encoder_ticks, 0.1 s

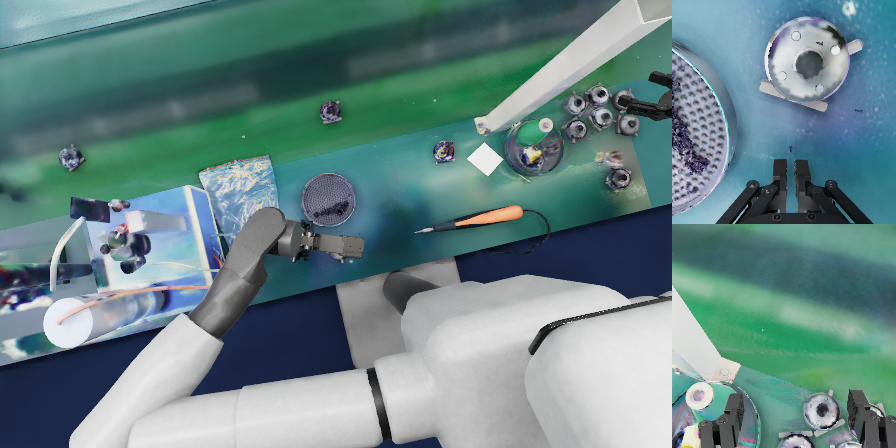R joints -21 41 54 -117 11 57 71, 361 -433 199, 74 32 -59, 38 -93 -3, 72. L joints -107 84 132 -130 -4 21 -65, 232 258 21, -5 -15 -99, -93 38 -1, 6. Camera 209 202 835, 6 -2 -100, -23 -97 0
1808,2520,2664,717,2179,2697,2858,72,825,3008,3548,564,2001,2287,1312,6

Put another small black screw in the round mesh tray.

1808,2520,2664,717,2179,2697,2858,72,843,2974,3556,551,1989,2328,1344,5
